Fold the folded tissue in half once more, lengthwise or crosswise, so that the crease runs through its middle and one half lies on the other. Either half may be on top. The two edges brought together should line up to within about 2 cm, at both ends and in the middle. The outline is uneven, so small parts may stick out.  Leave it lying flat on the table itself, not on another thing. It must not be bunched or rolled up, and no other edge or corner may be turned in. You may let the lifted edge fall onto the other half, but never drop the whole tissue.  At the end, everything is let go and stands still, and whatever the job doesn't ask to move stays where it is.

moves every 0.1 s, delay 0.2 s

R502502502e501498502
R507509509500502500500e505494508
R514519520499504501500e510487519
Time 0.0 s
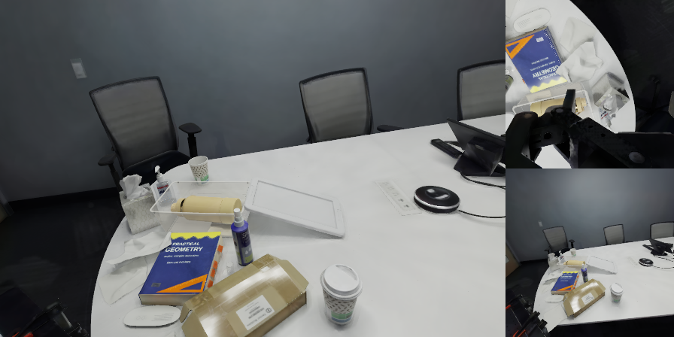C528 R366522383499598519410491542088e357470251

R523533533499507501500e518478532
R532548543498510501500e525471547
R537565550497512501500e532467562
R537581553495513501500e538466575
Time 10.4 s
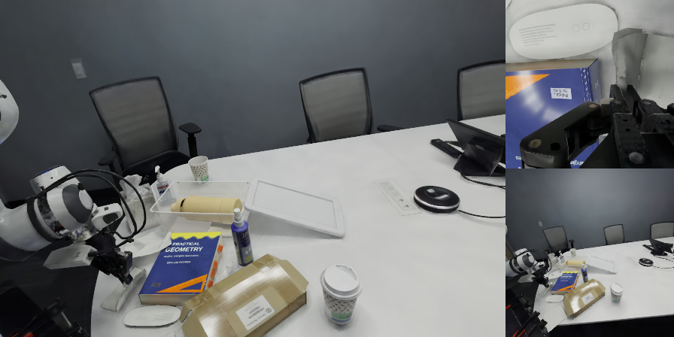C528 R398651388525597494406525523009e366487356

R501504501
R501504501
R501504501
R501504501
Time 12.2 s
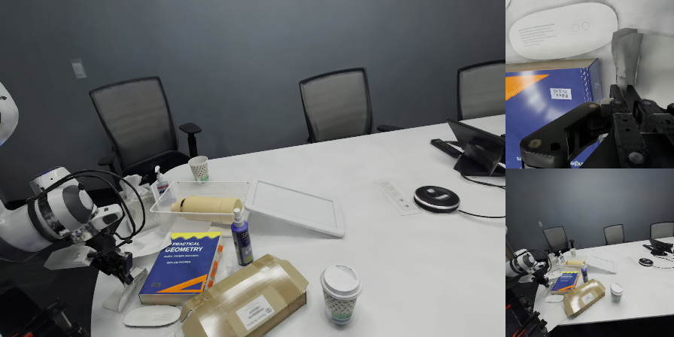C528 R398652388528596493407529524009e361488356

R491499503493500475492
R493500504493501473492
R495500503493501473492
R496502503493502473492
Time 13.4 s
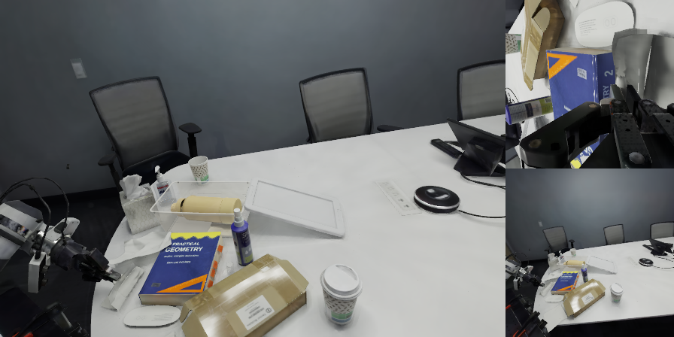C528 R389652392586548481453588512009e321514349

R489514498496504492492
R490512497497504497492
R489508495498505500492
R488506493498505501492
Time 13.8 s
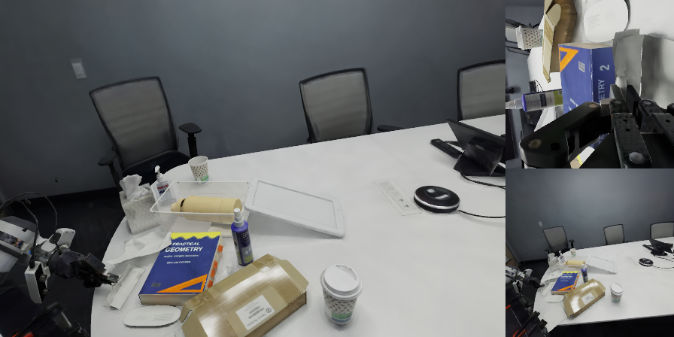C528 R386656394591537482465593509009e317526349

R487505491498505502492
R487506490498505504492
R488506490498506505492
R489506489498506506492
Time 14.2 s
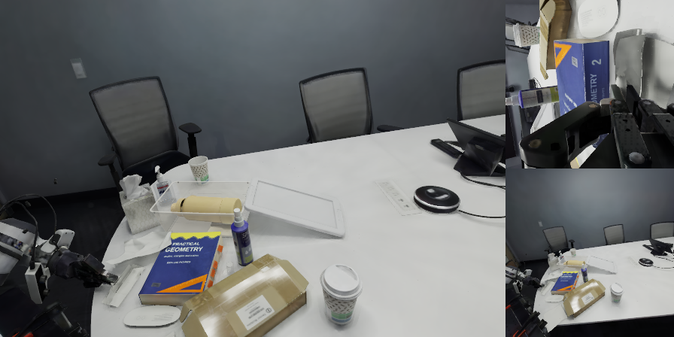C528 R384658395591538483464593510009e317528349

R491505489498505505492
R493504489498505505492
R494504489498505505492
R494504489498505504492
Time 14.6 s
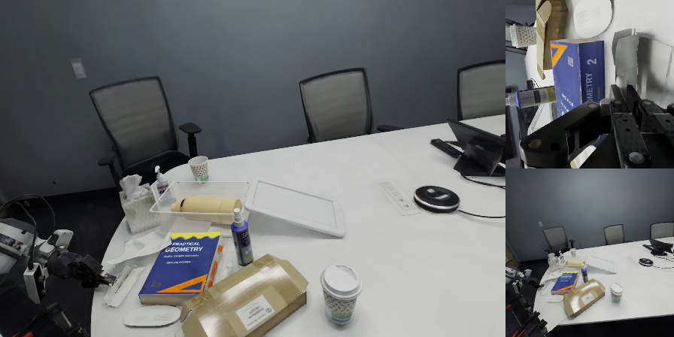C528 R383658395591538482463592510009e317528349

R494504489498505504492
R495503491497504504492
R497501493497503504492
R498499496497502503492
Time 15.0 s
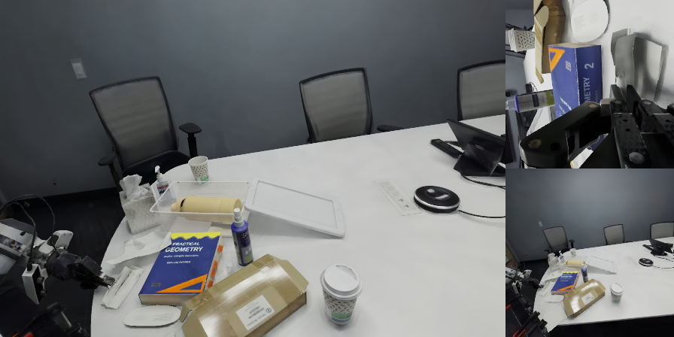C528 R382659394589540480462592512009e317527349

R500498498
R500498498
R500498498
R500499498
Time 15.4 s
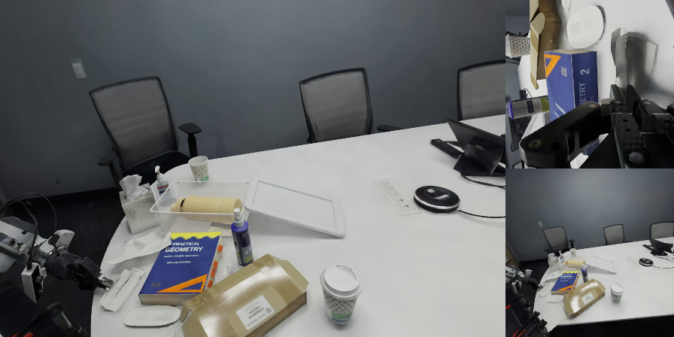C528 R381660393588542477459591511009e318526350

R501499498
hold
hold
hold
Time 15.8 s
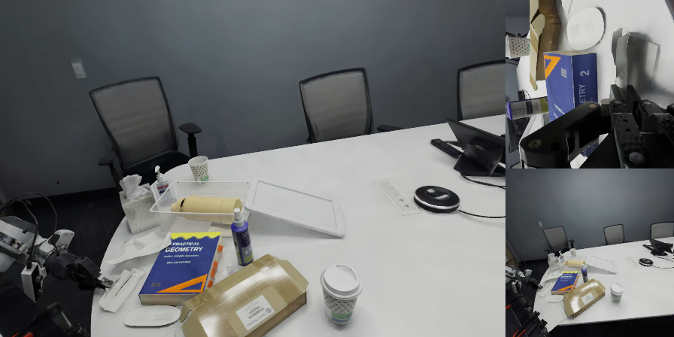C528 R381660392588542477459591510009e318526350

hold
hold
hold
hold
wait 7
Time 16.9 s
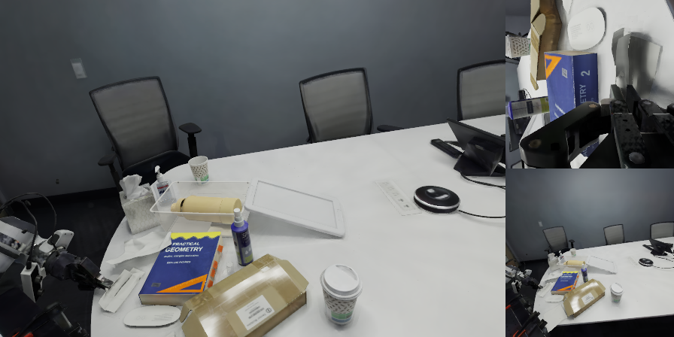C528 R381659392588542477459591510009e318526350

hold
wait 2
R500500500501500500514
R500500500501500500511
R500501500501500500511
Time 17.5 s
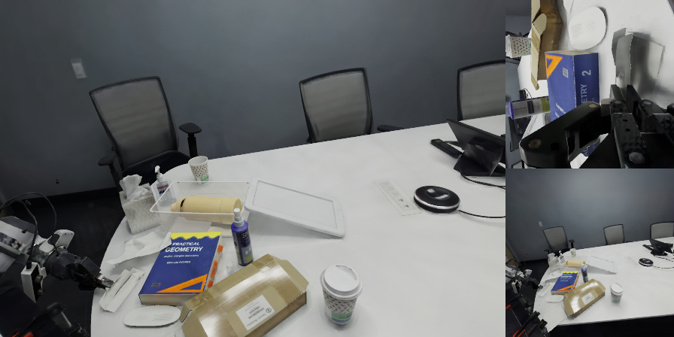C528 R381659392588542477459591510009e318526350

hold
hold
hold
hold
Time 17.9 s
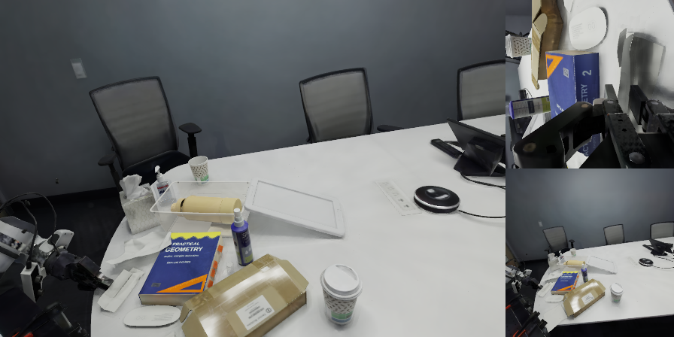C528 R382659392588542477460591510020e318526350

hold
hold
hold
hold
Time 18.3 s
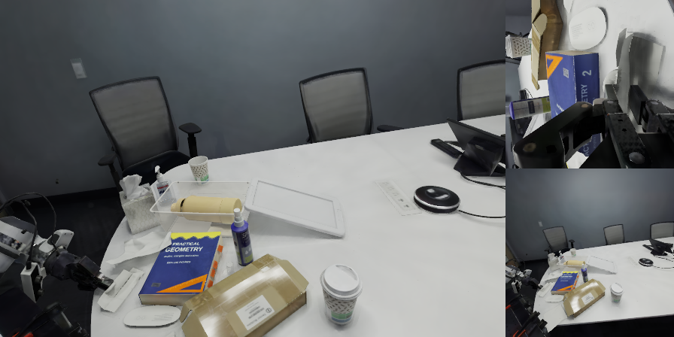C528 R382659392588542477460591510020e318526350

R496498501
R492496503
R484489505500500502508
R477481507500500503509
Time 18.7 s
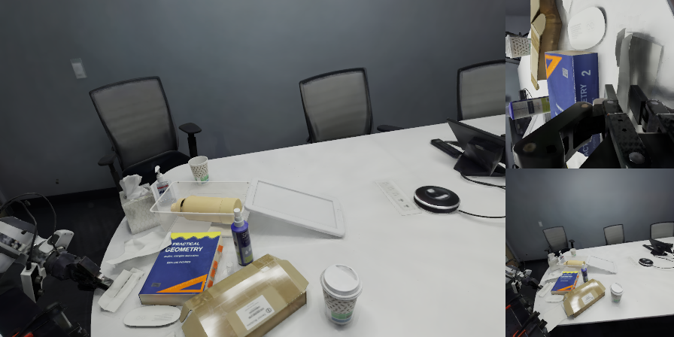C528 R381659392588542478459591511020e318525349

R476468506502501509531
R477456504503501514524
R482448500503501519540
R487443498503501522538
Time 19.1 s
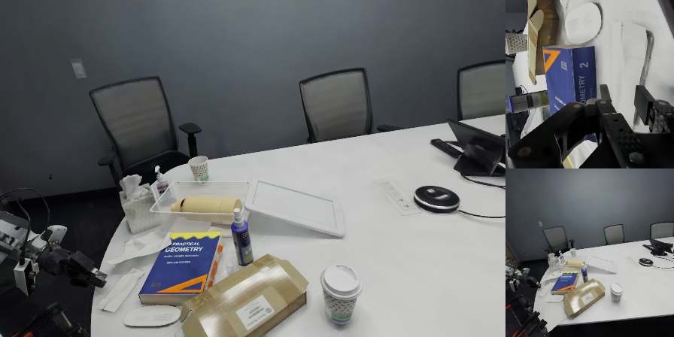C528 R375654396586547480454588513039e319518347

R492450495501500520539
R495460493500499516531
R497475493499498511522
R500488495498498506513
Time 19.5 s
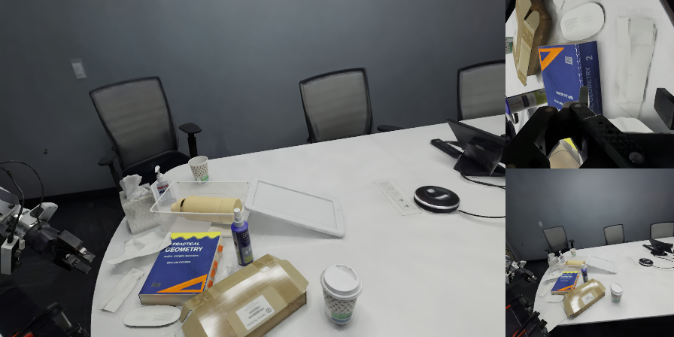C528 R371640397575563481440577519074e324501344

R502495498498498503500
R503499501498497502500
R503500503498497501500
R503499504498497501500
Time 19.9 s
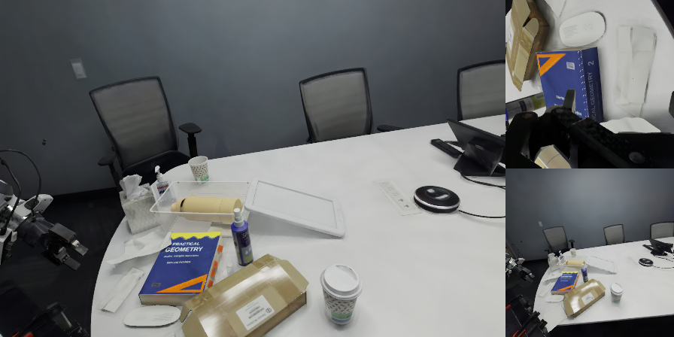C528 R370638394572567481436574520088e327493342

R502498504
R501498503
R500499502
hold
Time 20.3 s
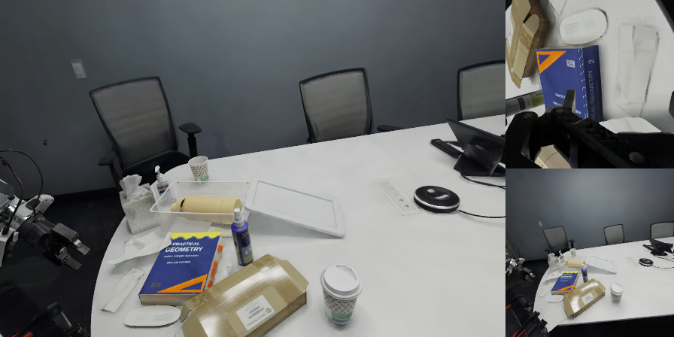C528 R371638395572567482436575517088e328493342

hold
hold
hold
hold
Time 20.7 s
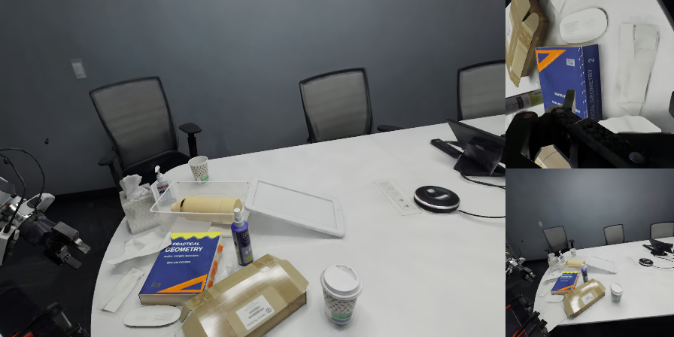C528 R371637395572567482435574516088e329493342

hold
hold
hold
hold
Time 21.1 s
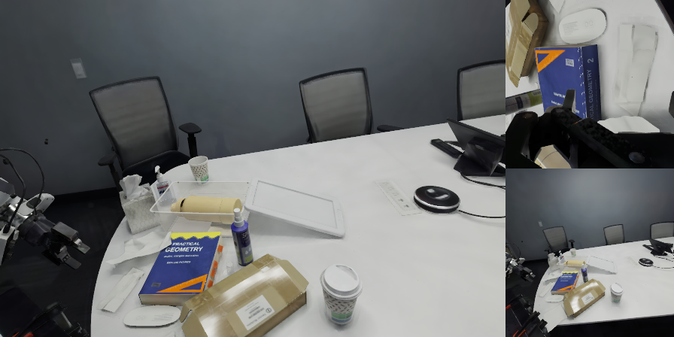C528 R371637395572567482435574516088e329493342

hold
hold
hold
hold
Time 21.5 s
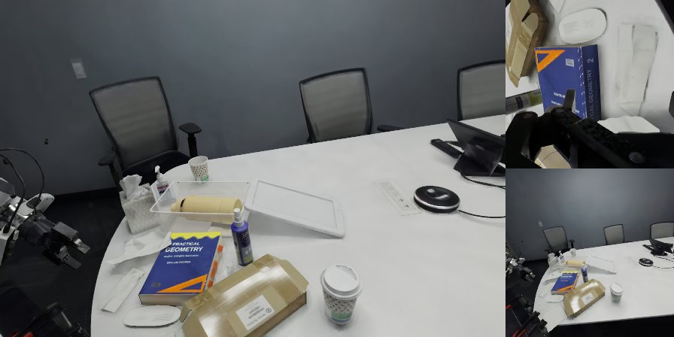C528 R371637395572567482435574516088e329493342

hold
hold
hold
hold
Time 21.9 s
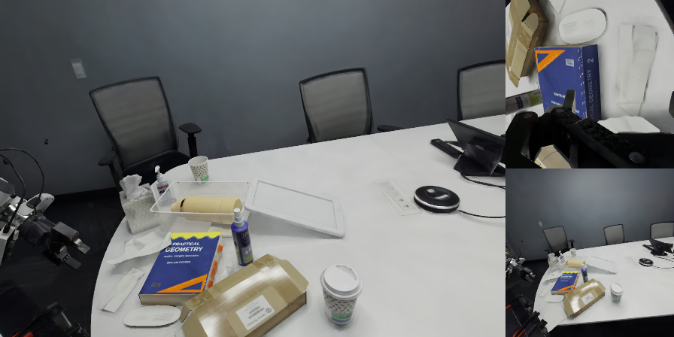C528 R371637395572567482435574516088e329493342

done
